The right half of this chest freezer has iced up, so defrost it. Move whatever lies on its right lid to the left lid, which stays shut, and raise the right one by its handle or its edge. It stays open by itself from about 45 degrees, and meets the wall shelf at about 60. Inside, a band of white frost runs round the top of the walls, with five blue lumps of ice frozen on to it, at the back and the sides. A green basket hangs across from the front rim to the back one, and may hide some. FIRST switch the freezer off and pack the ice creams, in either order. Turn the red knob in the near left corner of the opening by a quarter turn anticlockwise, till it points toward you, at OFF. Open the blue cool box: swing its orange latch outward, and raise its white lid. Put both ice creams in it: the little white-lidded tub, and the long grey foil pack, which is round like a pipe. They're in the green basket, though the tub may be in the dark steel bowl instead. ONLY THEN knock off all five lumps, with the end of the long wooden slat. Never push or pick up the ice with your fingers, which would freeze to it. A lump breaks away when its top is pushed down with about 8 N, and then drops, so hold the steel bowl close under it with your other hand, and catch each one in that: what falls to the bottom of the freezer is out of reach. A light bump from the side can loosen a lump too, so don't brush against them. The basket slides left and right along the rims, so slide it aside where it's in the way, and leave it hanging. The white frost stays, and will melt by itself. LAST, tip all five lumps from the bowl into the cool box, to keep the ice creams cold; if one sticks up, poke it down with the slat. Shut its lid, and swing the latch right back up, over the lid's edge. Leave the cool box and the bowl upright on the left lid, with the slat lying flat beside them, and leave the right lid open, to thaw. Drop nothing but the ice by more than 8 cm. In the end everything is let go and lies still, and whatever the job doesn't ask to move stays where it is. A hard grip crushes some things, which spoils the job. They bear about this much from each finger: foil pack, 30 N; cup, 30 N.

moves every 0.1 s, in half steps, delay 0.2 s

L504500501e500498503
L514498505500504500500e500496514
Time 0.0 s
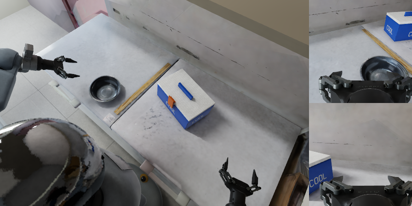C562 R589678278540528587591501458103e496690155 L398680400577557530536500407104e332653291

L530496509500510503500e501490531
L544492515500514503500e501484548
L558490520499516504500e504478562
L570490523499518504500e508472575
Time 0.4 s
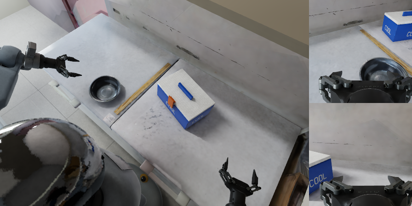C562 R589678278540528587591501458103e496690155 L404679402578557526531501405104e332651297

L584486523499522507500e513466585
L594486524500526508500e521460596
L605484521499528510500e530454604
L611488515499528513500e540448605
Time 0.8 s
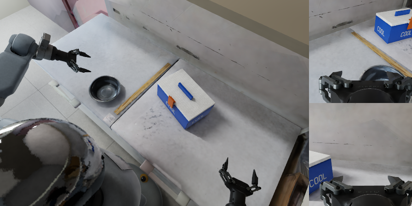C562 R589678278540528587591501458103e496690155 L421676407578561513515502401104e335644313

L618486511500530514500e550440607
L623486505502532516500e563434608
L626488499502532518500e577430605
L629492491502532521500e589428600
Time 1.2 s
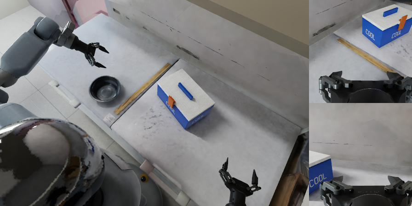C562 R589678278540528587591501458103e496690155 L445673408573569496493503400104e346632335

L630492484505532521500e601422592
L627490478507532524500e610416579
L627492472509530525500e623418569
L622496465509530525500e630418556
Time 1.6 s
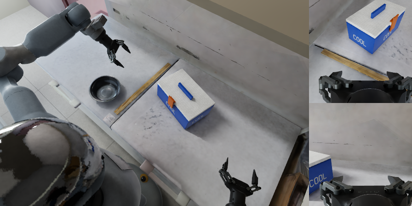C562 R589678278540528587591501458103e496690155 L473671404558579483469503405104e366616353

L617500463512528525500e636420540
L612500458513528527500e642424526
L607502456515526525500e642430512
L601502453516526524500e641434498
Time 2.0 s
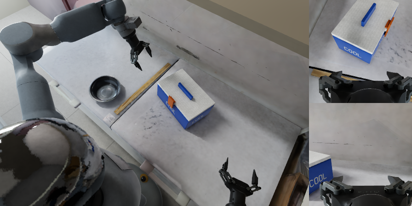C562 R589678278540528587591501458103e496690155 L498671395538590479448502414104e393600362

L591504452517524525500e637440485
L587504450519522524500e632446472
L581506451519520521500e624454464
L573506453519520518500e615460456
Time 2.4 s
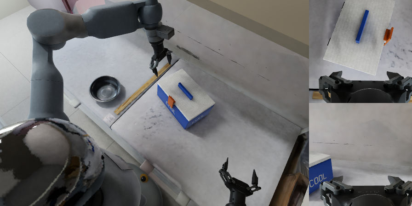C562 R589678278540528587591501458103e496690155 L518672384518597485433501426104e421588360

L564506454517518517500e605468451
L557506458519516515500e594474449
L552506461517514514500e584480450
L545504465514512511500e571486452
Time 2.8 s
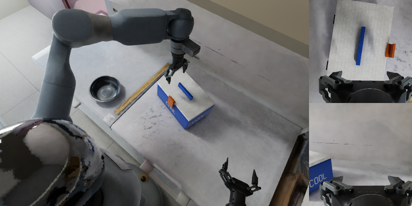C562 R589678278540528587591501458103e496690155 L531674373505600496423501436104e443581351

L535502473513510510500e557490458
L526502478510508507500e545492465
L520502483507506504500e531494474
L510500496506504503500e517498486
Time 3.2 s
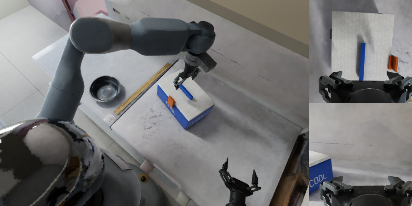C562 R589678278540528587591501458103e496690155 L539676366498600504418501443104e455578343

L504498501e508500494
hold
hold
hold
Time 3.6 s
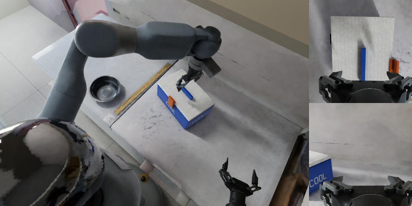C562 R589678278540528587591501458103e496690155 L540676365497600507417501444104e458578341

hold
L499512501500500500460
L500526503500500500460
L499538501499500501466
L496544499499500501486
L497544497500500500480
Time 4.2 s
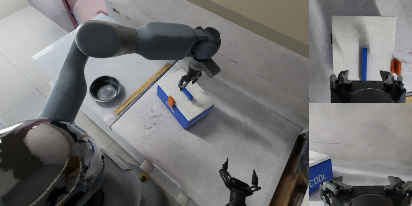C562 R589678278540528587591501458103e496690155 L541679366497600507417501444065e459579342

L497548497499502501483
L496532499499502501460e502520516
L496514499499500501460e497512511
L500502494500500500463
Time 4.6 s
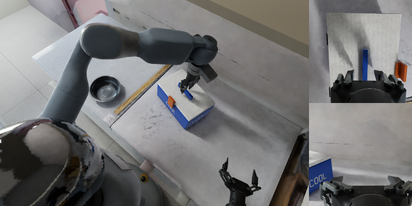C562 R589678278540528587591501458103e496690155 L540687366496600507417501445038e459582343

L501502496500500500482
L501502496500500500489
L501502496500500500489
L501502496500500500489
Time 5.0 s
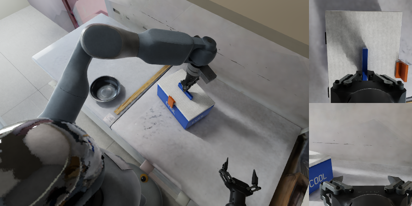C562 R589678278540528587591501458103e496690155 L540686366496600507417501444012e459583344

L500486497
L500472497
L500448497
L504430501
L513440510
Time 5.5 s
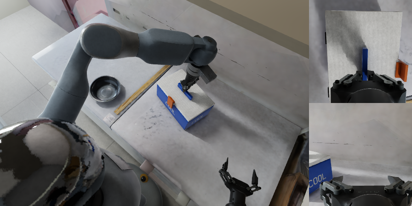C562 R589678278540528587591501458103e496690155 L538685364494600506417498445012e459582344

L516464512503498494490
L509482508
L507484507
L506484508
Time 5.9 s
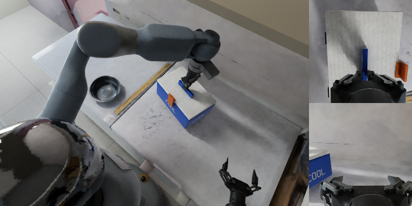C562 R589678278540528587591501458103e496690155 L539679364495600506417499445012e459580342

L506484508
L506488506
L504490504
L503494503
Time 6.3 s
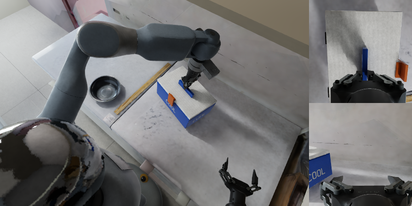C562 R589678278540528587591501458103e496690155 L540678365496600506417500444012e459580342

L501496501
hold
hold
hold
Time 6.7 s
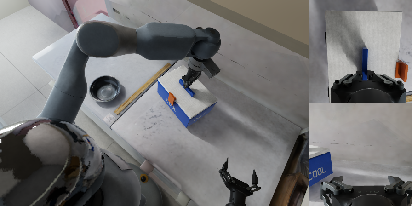C562 R589678278540528587591501458103e495690154 L540677365496600507417501444012e458579342

hold
R476506488504494504467 L478492517500498500490
R451512475507488507467 L457486533500496500490
R454518470506490508475e453450457 L443488548500492500490
R463514475504492507493e467448457 L440500548501492501490
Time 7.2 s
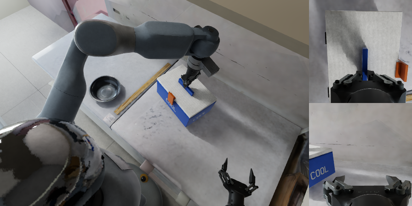C562 R583678276535526590593504463077e492687152 L537675368497600506418501443012e455578343

R464516477503492506500 L440504545500494503490
R479512485501496504500 L459504528
R481512485501496504500 L461502529500496500490
R471508484503494506500e478466479 L453502535500494500490
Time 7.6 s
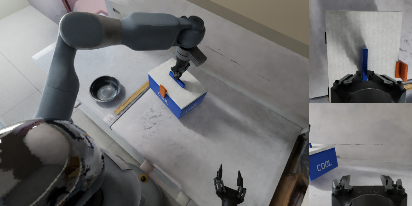C562 R577681272529524592594509468071e484679146 L526674378496600507421501439012e446577347

R468512478502494507500e474460478 L439502549500492503490
R477512483500494506500 L455504535
R477508483501496504500 L458504529499496501490
R471510481503494506500 L453502535500494500490e473488499
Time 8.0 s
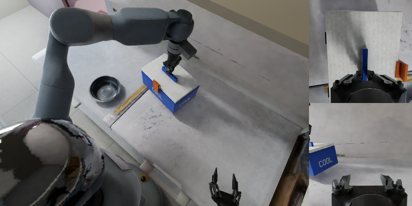C562 R571682270524524594595513473071e480675144 L517674386496600506424501436012e439576349

R466512478502494507500 L439502549501490501490e470486499
R480510483500496506500 L457502536
R479508485500496506500 L458504532499496501490
R470508482502494507500 L453502538499494501490
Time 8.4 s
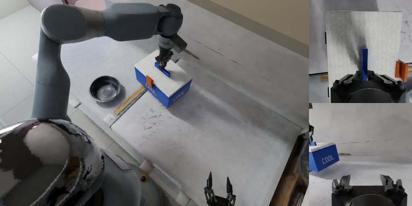C562 R565684266519524595596517477071e475671143 L508674394495600506427501432012e434575350

R466512478502494507500 L439502552501490501490
R479510485 L457500539503494500490e487488493
R479510485500496506500 L462500533500496500490e491486492
R470510482502494507500e486468489 L453498538500494500490
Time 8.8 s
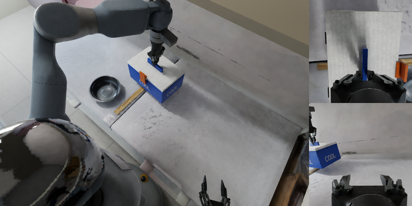C562 R559685263515523596596520480071e471667142 L498674402496600506430501429012e429575352

R468512478500494508500e484462488 L439500552501490501490
R477512483499496507500 L455500540501494501490
R477508483500496506500 L461500535500494500490
R470508479500494506500 L453502538500494500490e494496497
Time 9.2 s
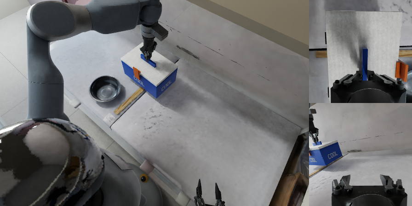C562 R553687260509523597596525485071e468662140 L489674409495600506433501426012e425574352

R467512477500494508500 L436502549500490503490e491496497
R479508485500496506500 L453500538503492503490
R479510485500496506500e497466489 L460500533501494501490
R470510482500494508500e497458486 L451502536500494500490
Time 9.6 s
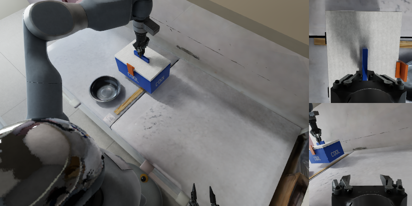C562 R547688257504523597595529489071e465657139 L480674417495600505437501423012e422575352

R463516478499494510500 L436504546500490500490
R476510485499496507500 L451504536501492501490e500500500
R476510485499496507500 L455506529500492503490e507498498
R470510482499494507500 L451504533500492503490
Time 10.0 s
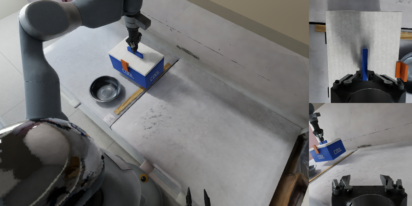C562 R542690254499523597594534492071e464651138 L470674424495600505441501419012e418576354

R467512479500494508500e498460490 L434502548501488501490
R476508485499496507500e503464489 L448506533501492501490
R474510483499496507500 L452508526500492503490
R469508484500494508500 L448508531499492501490e501508504
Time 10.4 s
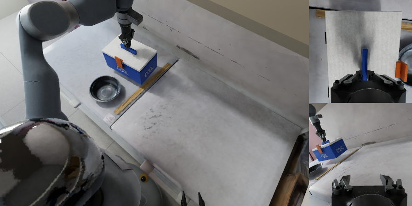C562 R536692250494524597592538496071e463647137 L460674431494600505446501416012e417577355

R466512478499494510500 L431508542501488501490e500512508
R476510485499496507500e504468493 L445506533501490504490
R476510485500498506500e504466493 L454506531501492501490
R470510482500496508500 L450508532500492500490
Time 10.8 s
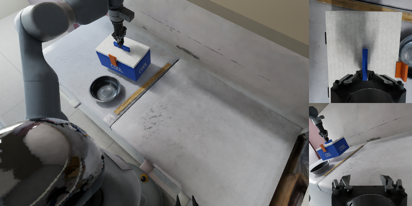C562 R530693247489523597590543500071e462642136 L449675437494600504451501413012e415579356

R466512478499494510500 L433508541500488503490
R477510483499496507500 L448506531500492503490
R473510482500496508500 L454512531501494501490
R461512479502496510500e510460493 L450520535500492500490e509526514
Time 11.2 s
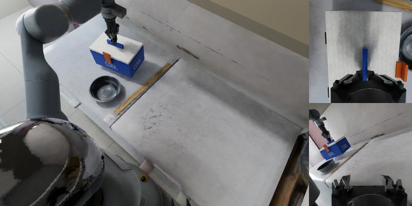C562 R524695244485523596588548503071e463636135 L439676443494600504456501410012e413583359

R463514478499496510500e514456491 L445524533500492503490e512528517
R463520481497494511500 L450530529500494506490
R460526484500494511500 L459538528500494503490
R460534487502494513500 L473540516
